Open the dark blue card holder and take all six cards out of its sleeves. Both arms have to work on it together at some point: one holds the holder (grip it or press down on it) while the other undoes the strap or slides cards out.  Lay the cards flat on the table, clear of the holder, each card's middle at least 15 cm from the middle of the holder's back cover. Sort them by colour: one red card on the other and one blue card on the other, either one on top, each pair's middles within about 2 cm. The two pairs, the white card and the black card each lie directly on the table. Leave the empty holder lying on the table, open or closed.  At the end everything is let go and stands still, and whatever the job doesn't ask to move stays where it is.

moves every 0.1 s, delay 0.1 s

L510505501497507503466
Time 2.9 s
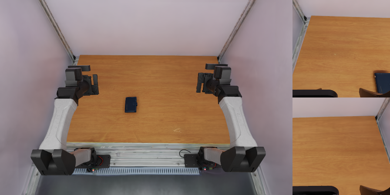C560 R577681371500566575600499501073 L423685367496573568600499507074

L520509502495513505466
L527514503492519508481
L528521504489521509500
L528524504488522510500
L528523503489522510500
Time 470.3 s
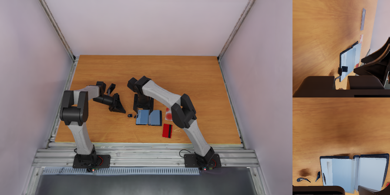C560 R495724351503600501600497497066 L468725351584553487553415501000

R506519496498500494500
R506517495498500495500
R504512496499500497500
R501505499
hold
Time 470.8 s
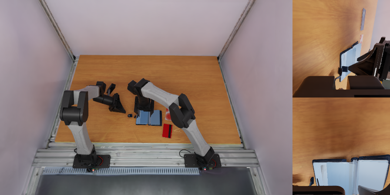C560 R497729349508600499600492497066 L468725351584553487553415501000

hold
hold
R499501500
R499503500
R500504500
R501505498
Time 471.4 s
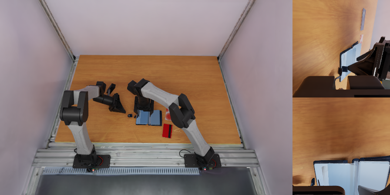C560 R496730350507600500600493496066 L468725351584553487553415501000

R501506498
R502507498
R502505498
R502504498
R501502498
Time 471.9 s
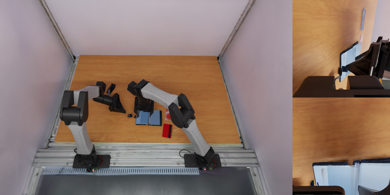C560 R496731350507600500600493496066 L468725351584553487553415501000

R501502498
R501502498
R501502498
R501502499
hold
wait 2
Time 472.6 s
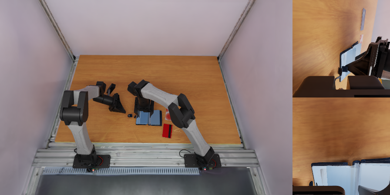C560 R497732350508600500600492496066 L468725351584553487553415501000

hold
hold
hold
R500501500
R500502500
R500502500
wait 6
R500501500499500500495
R500501500499500500495
R501501500499500499493
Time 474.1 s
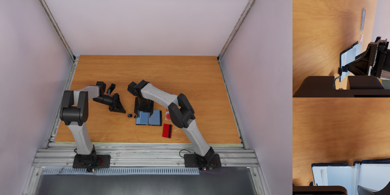C560 R496732350507600499600493496062 L468725351584553487553415501000

R501501500500500499493
R501501500500500499495
R502501500500499499493
R501501500500499499495
R501501500500500499495
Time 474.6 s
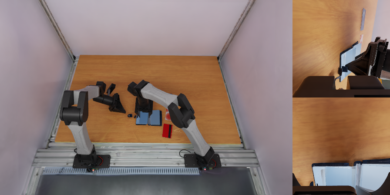C560 R496732350507600499600493496055 L468725351584553487553415501000

R501501501500499499507
hold
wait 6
R500498501501500504500
R499495501501500508500
R501493500501499513500
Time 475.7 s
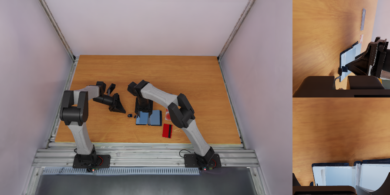C560 R496733350507600499600493496054 L468725351584553487553415501000

R501491499500499517500
R503488498500500520500
R508485497499500520500
R511482497500499521500 L510503502
R510483497500499522500 L520505504
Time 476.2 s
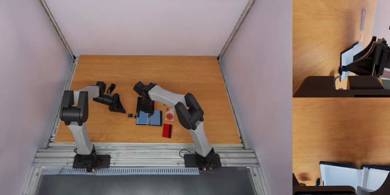C560 R494733350482598501598518496055 L468726351584553488553415500000

R511483497500498520500 L525506501
R511484497500498518500 L526507495494500500500
R510485497501498515500 L521508492492500501500
R509487497502499510500 L513509490491499501500
R508487497502499508500 L511511490492499501500
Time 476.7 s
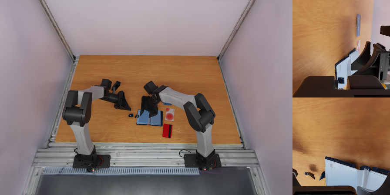C560 R495731350459591501591541495055 L476726356585552491552415495000

R508488498502499507500 L510512491493499501500
R508488498502499508500 L510513489492500502500
R508488498502499508500 L510513488492500502500
R508488498502499507500 L510514489493500502500
R508489498503499507500 L510515490493500502500
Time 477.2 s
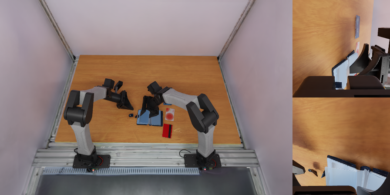C560 R496730350450587501587550496055 L480726356585552492552415495000

R508489498503500506500 L508515489492500502500
R508489498503500504500 L505515488492500502500
R508490498 L502515488492500502500
R507490498 L501515488492501501500
R507490499 L501515488493501501500
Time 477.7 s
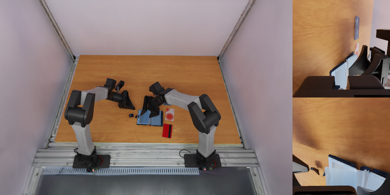C560 R496730349446584501584554496054 L482726357585553492552415496000

R507490499 L501515488493501501500
R505490501 L501514489494501501500
R502490502 L501511492495501501500
R499491503 L501505496
R498492503
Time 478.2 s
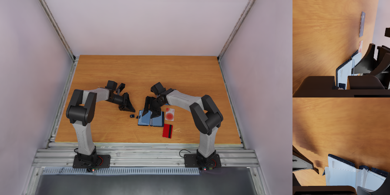C560 R499729348446584502584554496054 L482729354584553488553415500000

R498494502
R498495502
R498496502
R498497501
R498498501
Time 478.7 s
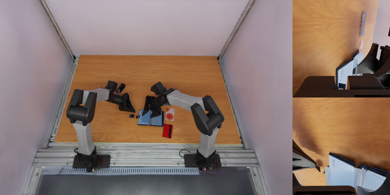C560 R499728349446584503584554497054 L482729354584553488553416501000

R498498501
R498498501
R498498501
R498498501
R498498501
R498498501
R498498501
R498498501
R498498501
R498498501
R498498501
R498498501500500500490 L514502499
R498498501 L529504497
R499499501 L531505495
L523505492495498502500
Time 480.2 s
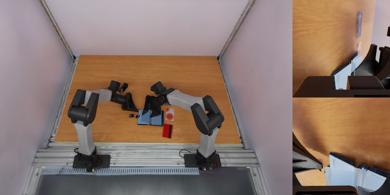C560 R498727349445584503584555497053 L488729354585552488552415496000

L515505496495496502500
L513505500496496502500
L513504501497497502500
L509504499497498502500
L504502501
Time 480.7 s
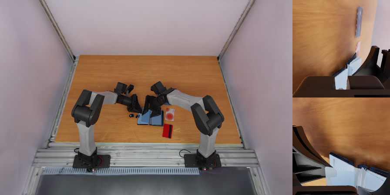C560 R498727349446584503584554497053 L496731352584552487553415500000

R500501500500500500514 L500501504
R500501500500500500510 L500501504
R500501500500500500507 L500501504
R500501500500500500495 L499501504
L499501503
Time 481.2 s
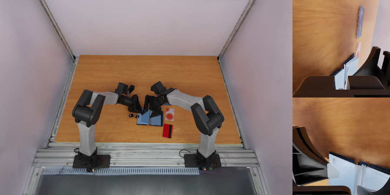C560 R498727349446584503584554497060 L497731352584553487553415501000

L499501502
hold
hold
hold
R508488499
R517476499
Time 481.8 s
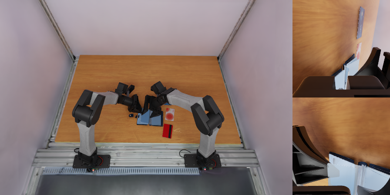C560 R498727349446584503584554497061 L497731352584553488554416501000

R523464500 L504498497
R523456505504499503500 L507495495
R522455505504498503500 L509494492
R528467502504497502500 L513491491
R535479500504497502500 L515488493
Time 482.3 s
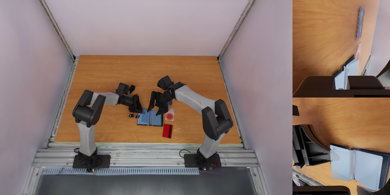C560 R508714348447585502584553493061 L498731352584553488554416502000

R538488499503496501500 L515485496
R526496496502496501500 L518483498
R513503493500495500500 L523482500503500499500
R506506492499496500500 L527481501503500498500
R504507491498497499500 L529480503504500498500
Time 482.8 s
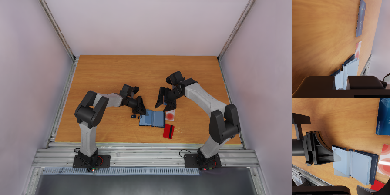C560 R518707351445583505583556495061 L504731349583554486555417503000

R504507491498497499500 L530481506504499498500
R504507491498498499500 L530485507503499498500
R504507492 L528490506
R503505494 L527496505
R501502497 L518498505
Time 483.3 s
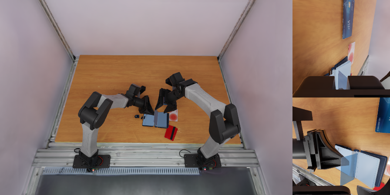C560 R518709349445583503583555496061 L515728348584553487554416501000

L511497505
L494487504
L481480502
L468479501503500499500
L458476504505501497500
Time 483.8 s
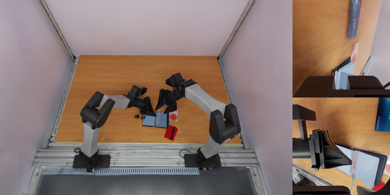C560 R518709348445583503583555497061 L514730347582556486557418506000

L456475505507502495500
L471478502507504495500
L472482499507505495500
L468484498507505495500
L460484499507505494500
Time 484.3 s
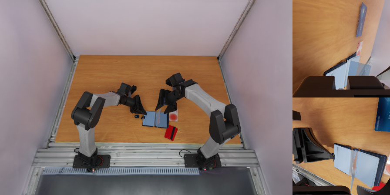C560 R518709348445583503583555497061 L499728349581557487558419508000

L471483501508504494500
L472485501510505494500
L470485500509505495500
L468486500508504495500
L476486505510503494500
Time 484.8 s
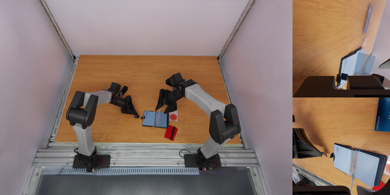C560 R518709348445583503583555497061 L485728348582556485557419510000

L482486505511504494500
L485486503509504495500
L485486505509504496500
L486486508509503496500
L489486510510503496500
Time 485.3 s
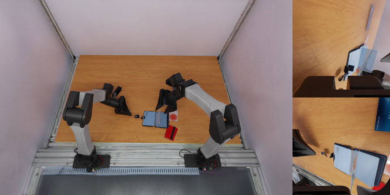C560 R518709348445583503583555497061 L476728347582555485557418509000

L491487511510502495500
L492488509508502496500
L492489508507502496500
L492489509507502496500
L494490510507502496500
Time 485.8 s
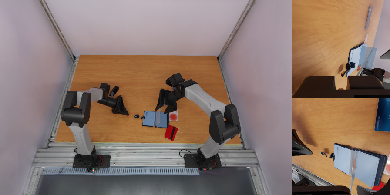C560 R518709348445583503583555497061 L472728348582555486556417506000

L497491509506501496500
L500492508505501497500
L500491507504501497500
L500491507504501497500
L500492507504501497500
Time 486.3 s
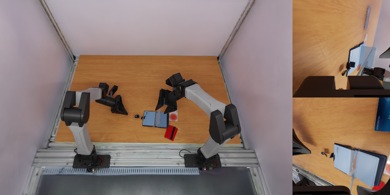C560 R518709348445583503583555497061 L471727349583555486556417504000

L500493506504501497500
L500495503502500498500
L500497501
hold
hold
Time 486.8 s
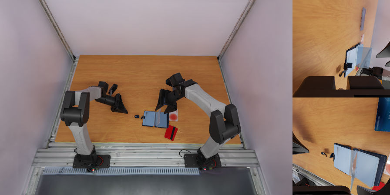C560 R518709348445583503583555497061 L471726350584553487553415501000

hold
L515499500501501503500
L530499500501502506500
L535499499500502508500
L539500496498501511500
L539501500499499512500
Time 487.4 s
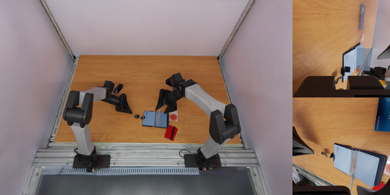C560 R518709348445583503583555497061 L479727350582555485556417497000

L534500502500498512500
L535506501500498512500
L535513502500497513500
L532515502500497512500
L520520500498497510500
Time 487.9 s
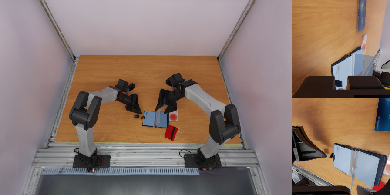C560 R518709348445583503583555497061 L494728349575564484564424492000

L507523501497496507500
L501523501498496506500
L499522500498496506500
L498517498498497506500
L497515495497497506500
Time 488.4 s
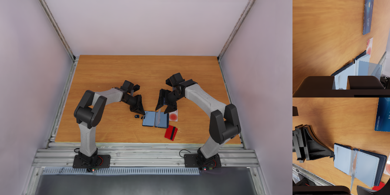C560 R518709348445583503583555497061 L498732350572568485568427492000

L492524493497497509500
L487533491496497513500
L487532491496497512500
L490526490496498510500
R494500501500500500460 L488524490496498509500
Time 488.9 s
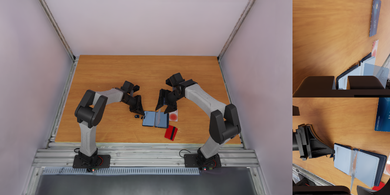C560 R518709348445583503583555497061 L497735351570570486570429494000

R488501501500501500460 L485524491496498509500
R482502502500501500460 L480524492496499509500
R479503501500502499475 L474524493496499509500
R479505502499503498500 L469524495497499509500
R480507505499503498500 L468523498499499508500
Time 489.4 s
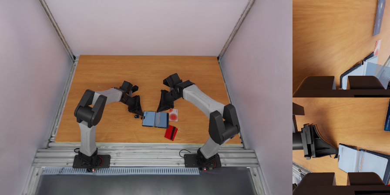C560 R513708348443582504582557497000 L494735351569571484571430496000

R480508506498504497500 L467522498499500507500
R480509508498504497500 L467522498499500508500
R484506509499503497500 L473522496499500508500
R484503511501503498500 L477521496500500508500
R484502512502503499500 L478522496500500508500
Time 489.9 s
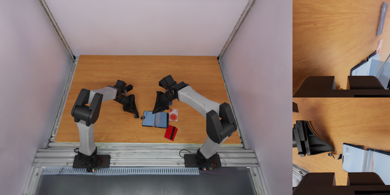C560 R508710347444583503583556494000 L486735352570570484571429497000

R483503511501502499500 L476522496499500509500
R487504509 L479521495499500509500
R487504510 L482521495499500509500
R487503510 L484521496499500509500
R485503511502502498500 L482521496499499509500
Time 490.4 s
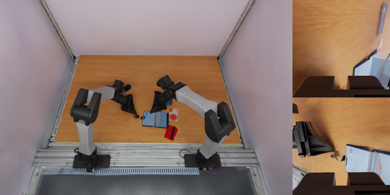C560 R504711347444583504583556493000 L483735353570570484570429496000

R485503510502502498500 L482521497499499509500
R487504510 L484521496499499509500
R490504510 L485521496499499509500
R492504510 L486521496499499509500
R493503510 L486521496499499509500
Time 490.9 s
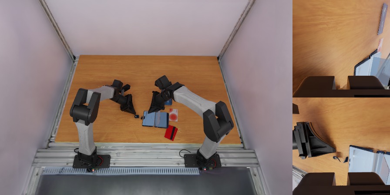C560 R502711347445583505583555492000 L482735353570570484570429496000

R493502510 L486521496499499509500
R495502507 L486521496499499509500
R497501504 L486521496499499509500
R499501502 L486521496499499509500
L486521496498499509500
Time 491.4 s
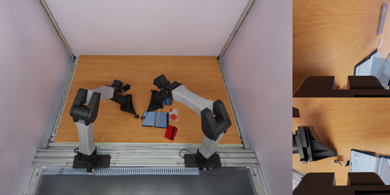C560 R500712350446584506584554493000 L482735353570570484570429495000

L486521496498499509500
L486521496498499509500
L487521496499499510500
L487521496499499510500
L487521496499499510500
R505501497499500493540 L492515497499499506500
R510502495498500485540 L497509499500500503500
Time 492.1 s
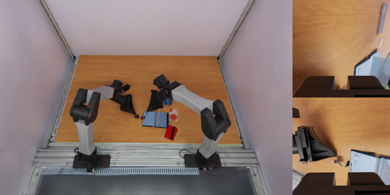C560 R500712350447584506584554492004 L482735353570569484570428495000

R512506495498500480540 L499503499500500501500
R512510498500500478538 L501497500500500499500
R511515499500500476520 L501487500
R510517500500500475509 L500477500
R507518502500500476500 L502478503
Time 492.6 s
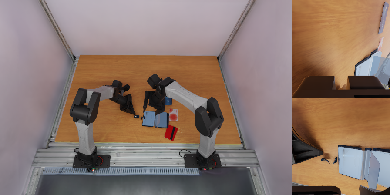C560 R503714347471596500595529491069 L481735351569570482570429498000

R506518503501501476500 L505479508505500498500
R505518503501501477500 L501475499506500497500
R504517503501501478500 L495472487506500497500
R504511504501501486500 L496473487506500497500
R503510504502501492500 L494476483504500497500
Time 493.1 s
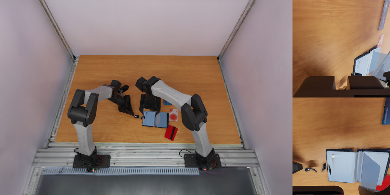C560 R503721347500600498600500493068 L479732349569570482571430498000

R503508502501502496500 L494481481503500498500
R502508500 L493482479
R502507498 L497483486503500497500
R502510498 L501485493503500497500
R502513498 L502487496502500497500
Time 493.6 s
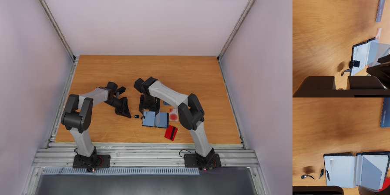C560 R503723348504600499600496492068 L476728344569571483571430497000

R503515496 L503488496502500497500
R506514493498500497500 L503488496502500497500
R508516491497500496500 L504488496502500497500
R508518491497500496500 L504489498502500497500
R508519491497500497500 L504492498
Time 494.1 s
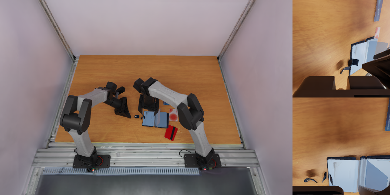C560 R502725349502600502600498492068 L476727343569570484571430496000

R509520491496500496500 L504496498
R509516490496500496500 L503498498
R508513491496500496500 L502499499
R508511491497500497500
R508510492497500497500
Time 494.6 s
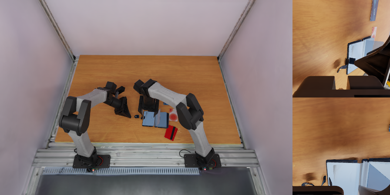C560 R502728349503600502600498492068 L476726343571569485570428496000

R508510491497500497500
R509509491496500496500
R507507493497500497500
R504503496
R503502497
